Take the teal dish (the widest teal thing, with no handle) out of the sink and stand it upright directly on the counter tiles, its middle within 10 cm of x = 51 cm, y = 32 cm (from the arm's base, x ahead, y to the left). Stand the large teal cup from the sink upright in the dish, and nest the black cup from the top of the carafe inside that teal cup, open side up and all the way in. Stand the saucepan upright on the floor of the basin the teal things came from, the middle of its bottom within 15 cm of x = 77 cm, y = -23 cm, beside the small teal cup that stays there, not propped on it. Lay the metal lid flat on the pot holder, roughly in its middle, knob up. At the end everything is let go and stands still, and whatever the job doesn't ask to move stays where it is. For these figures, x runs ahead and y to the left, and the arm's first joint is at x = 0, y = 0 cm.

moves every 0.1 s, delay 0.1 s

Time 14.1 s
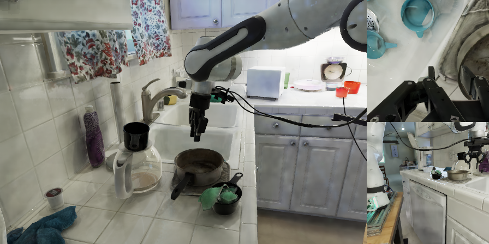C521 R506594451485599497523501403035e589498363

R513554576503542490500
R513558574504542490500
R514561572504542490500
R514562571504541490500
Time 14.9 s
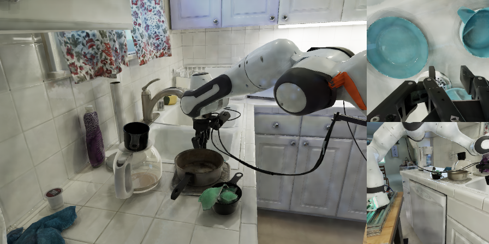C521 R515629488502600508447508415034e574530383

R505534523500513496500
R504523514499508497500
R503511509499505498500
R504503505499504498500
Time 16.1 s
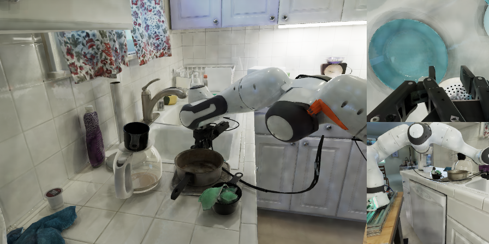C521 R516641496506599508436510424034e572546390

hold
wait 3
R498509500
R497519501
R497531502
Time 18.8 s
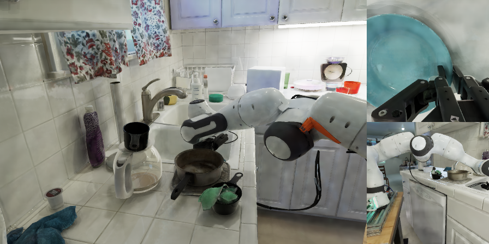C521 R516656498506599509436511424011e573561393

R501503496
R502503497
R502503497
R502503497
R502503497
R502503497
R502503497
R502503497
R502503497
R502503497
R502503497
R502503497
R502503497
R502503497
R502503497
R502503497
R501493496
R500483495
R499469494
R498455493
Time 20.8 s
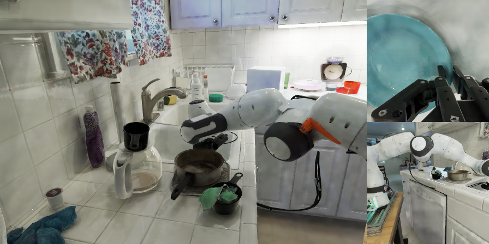C521 R516656497507599509436511424010e573560393

R498445492
R498440491500500500490
R499435485500498499493
R499432479501496497495
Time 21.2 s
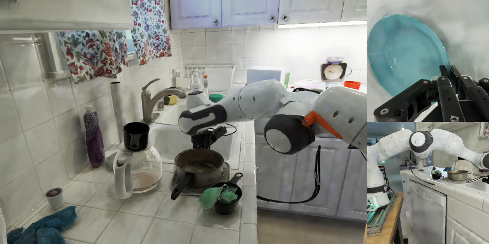C521 R514645497506599509437511423004e573554392

R498427467503492496500
R498421458505488494500
R498418446507483493500
R499416439509480494498
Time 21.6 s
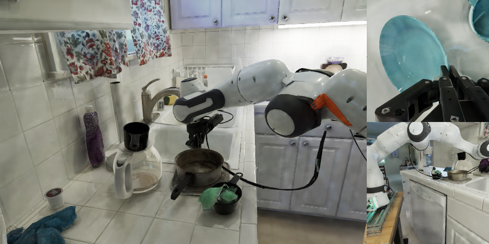C521 R509628491509599512443515419002e571539385

R501420431509478494498
R505425425509477495498
R508430421510477496498
R510435418510476497498
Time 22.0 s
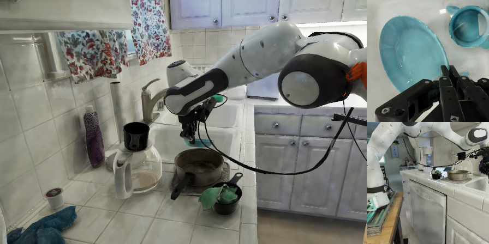C521 R503607474514596525462528412002e571517369

R512440415510476499498
R512444412509476500498
R513450410509477502498
R512455408509477503498
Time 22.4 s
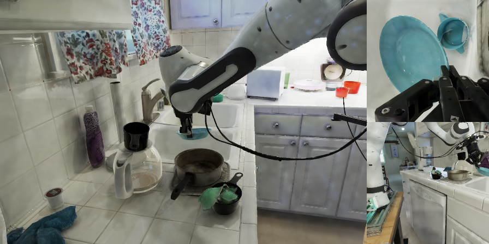C521 R501591453512591539486540410002e581499352

R512463406509477504498
R511468404508477505498
R510476402507477506498
R509480401507476506498
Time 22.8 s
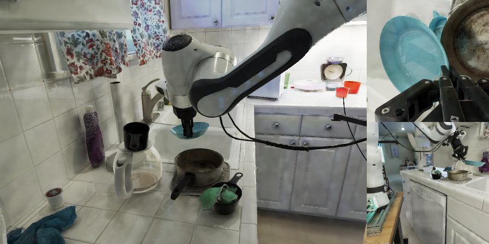C521 R501580428504586551506550414002e598488341

R507486401506476507498
R505491402506475507498
R501498404504475507498
R498503406504474507498
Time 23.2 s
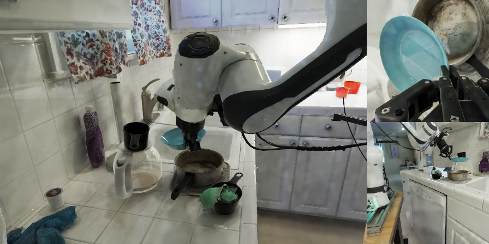C521 R499577401489581557524558422002e613483335

R492509410502474507498
R486514414501473506498
R479521419499472505498
R474527424498472504498
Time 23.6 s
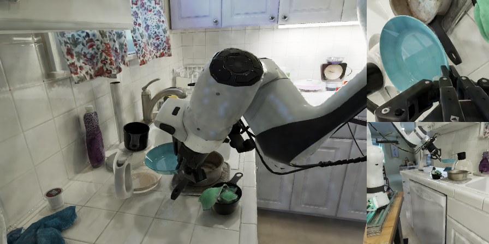C521 R493581374471578555541562433002e619482332

R472534435497474503498
R470541443496476502498
R475542458496482501498
R480541469496487501498
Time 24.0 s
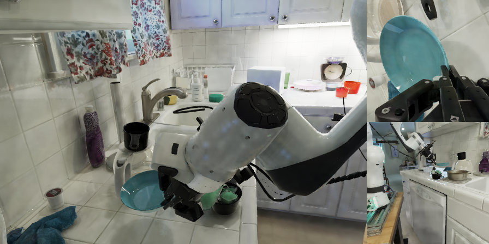C521 R485592355458579545556562445002e613483331

R485529481497492502498
R488519488498495502498
R492507492498496503498
R494499494498497503498
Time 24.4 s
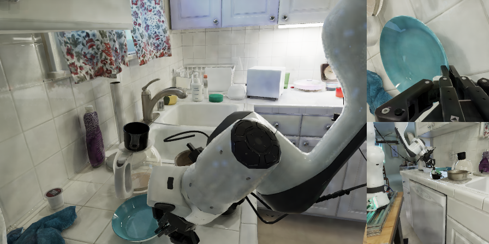C521 R482603350456580541561560449002e603485331

R496494495497498503498
R498492495497498503498
R499492495497498503498
R500493496497498503498
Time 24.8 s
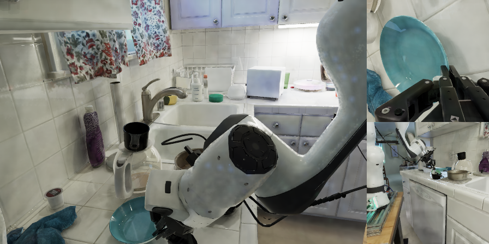C521 R481604349455580540561560449002e601485331

R501493497
R502494499
R503495500
R504496500
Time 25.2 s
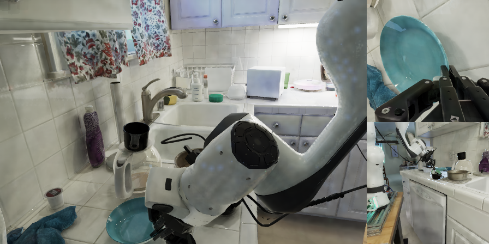C521 R479603348453580538561561449002e602485332

R505498500
R505500500
R504501499
R502501499
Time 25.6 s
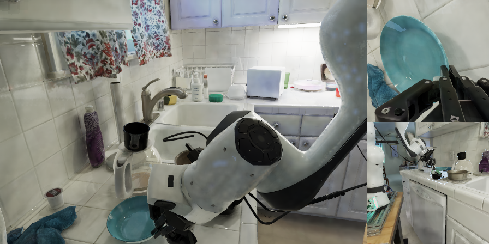C521 R480602349452579538561561449002e603485332

hold
hold
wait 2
R498507501499501501498
R497515502497501503498
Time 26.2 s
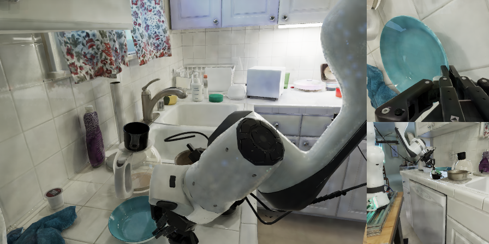C521 R481602349452579538561561449002e603485332

R497520502497501503498
R497524502497501501498
R496524502
R495522501
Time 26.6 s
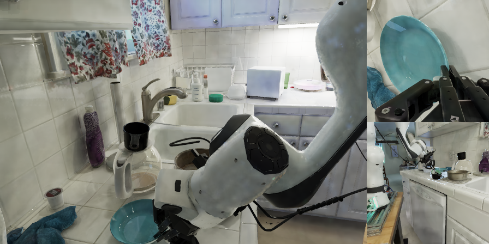C521 R482606349450579536558561447002e601485332

R493516502
R492510502
R491506503500500500516
R491504503500500500516
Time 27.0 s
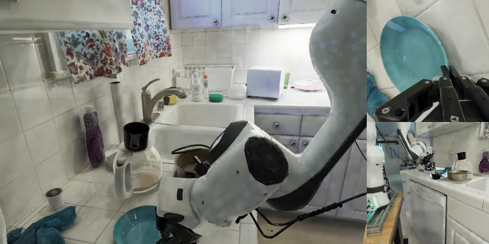C521 R482610348451579536559561446003e599486332

R491504503500500500514
R491505503500500500505
R493505502
R495505501
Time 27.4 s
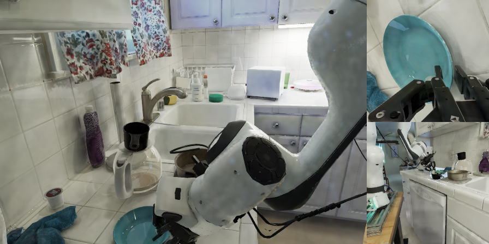C521 R481610349451579536558561446018e598486332

R497503500
R498501499
hold
R501499499
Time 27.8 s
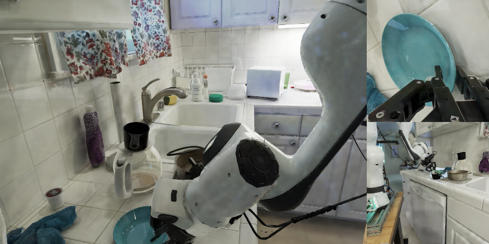C521 R480611349451579536559561446018e596487333

R501499499
R502499500
R502499500
R502499500
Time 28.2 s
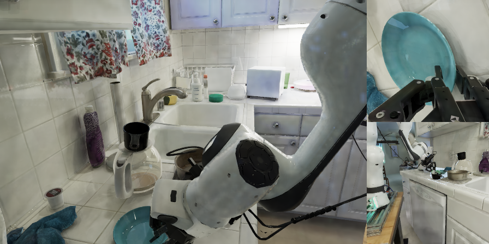C521 R480611349451579536559561446018e596487332

R502499500
R502499500
R502499500
R502499500
R502499500
R502499500
R502499500
R502499500
R502499500
R502499500
R505494498
R508489496
R511483495
R514479495
R520474499500502498500
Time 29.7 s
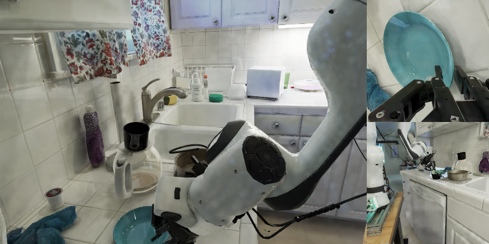C521 R481608348450579535558561446018e600486332

R525470503500502496500
R529467517500504494500
R532466529499506492500
R532471550497508489500
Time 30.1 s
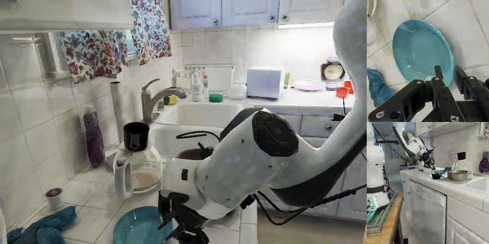C521 R486600349452580536557559443018e609484332

R530476567495509487500
R525482579494508487500
R519486584493508487500
R511488585492507488506
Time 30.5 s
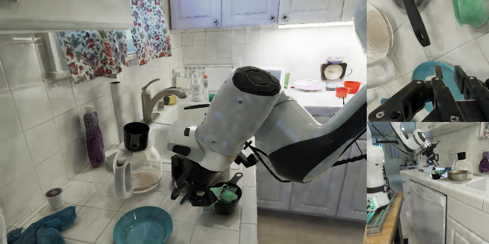C521 R495592369465586536557550435018e619482334

R505487584492506488506
R500488584492504489507
R496491586492504490500
R493495587491503490505
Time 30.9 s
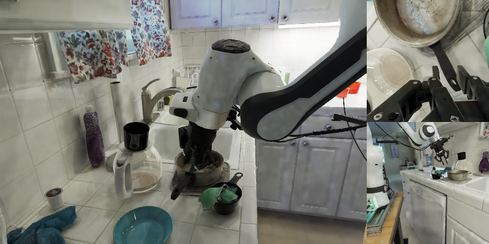C521 R500586395476592531555540426025e618483337

R492498589491503490500
R491502590491502491505
R491505591490502492500
R491512591490501492500
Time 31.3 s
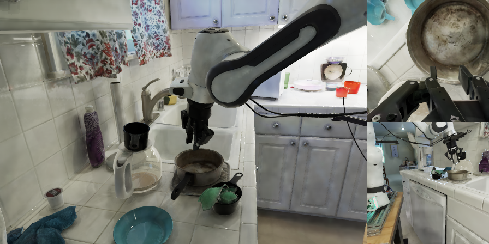C521 R503584420484596523553528420031e607485342

R491519591489500493500
R492531588488500494500
R492541585488499494500
R492555577488499495500
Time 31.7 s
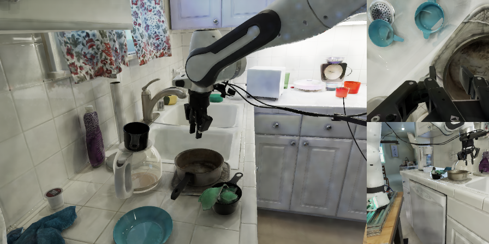C521 R507587446490599513550516415032e591493351

R491565569487498496500
R490576558487498498500
R489582550488497499500
R488582539490497499500
